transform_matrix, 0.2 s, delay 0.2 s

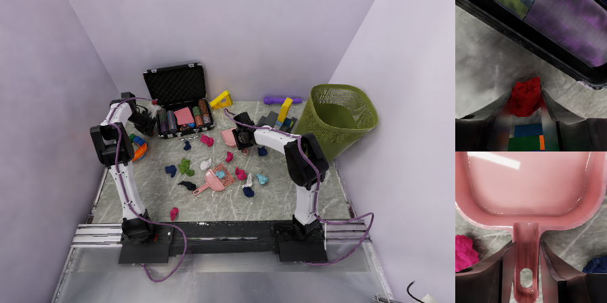R 406 -91 40, 50 14 -86, 32 -95 4, 26. L 501 390 25, 30 -28 -91, -68 -73 0, 30. Camera -122 7 858, 52 -3 -86, -2 -100 2
right matrix: 0.806 0.322 0.497 0.406 0.293 -0.946 0.136 -0.091 0.514 0.036 -0.857 0.040; gripper: 0.026
left matrix: 0.670 -0.680 0.298 0.501 -0.621 -0.733 -0.278 0.390 0.407 0.001 -0.913 0.025; gripper: 0.030

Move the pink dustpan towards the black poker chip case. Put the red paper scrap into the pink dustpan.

right matrix: 0.788 0.324 0.523 0.411 0.277 -0.946 0.170 -0.084 0.550 0.011 -0.835 0.039; gripper: 0.000
left matrix: 0.671 -0.679 0.297 0.501 -0.620 -0.734 -0.276 0.390 0.406 0.001 -0.914 0.024; gripper: 0.000
